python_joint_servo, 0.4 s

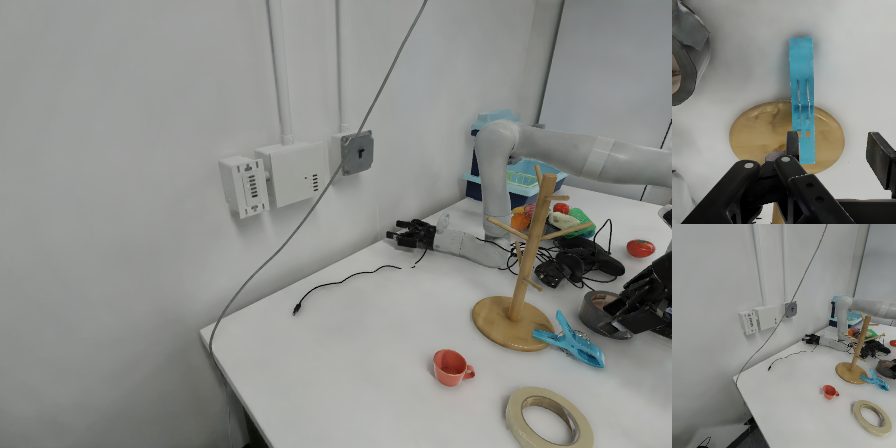R joints -49 26 18 -147 -38 195 -7, 494 -159 125, 43 4 -90, -18 98 -4, 51. Camera 439 472 547, 71 -54 -45, -62 -78 -4
arm.servo_j([-0.860, 0.462, 0.316, -2.561, -0.661, 3.405, -0.119])
arm.gripper.move(0.051)

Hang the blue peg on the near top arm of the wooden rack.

arm.servo_j([-0.970, 0.615, 0.372, -2.458, -0.758, 3.437, -0.173])
